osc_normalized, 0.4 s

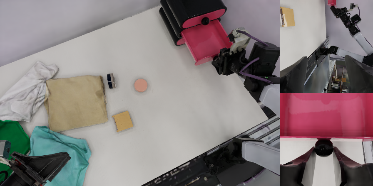R 330 -427 96, 83 -7 -56, -9 -100 -2, 30. L 236 193 213, 46 -85 -25, -2 -29 96, 63. Camera 145 7 751, 29 -14 -95, -44 -90 0

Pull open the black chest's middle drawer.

[0.003, -0.001, 0.005, -0.005, -0.010, -0.011, -0.38, 0.000, 0.000, 0.000, 0.000, 0.000, 0.000, -0.50]
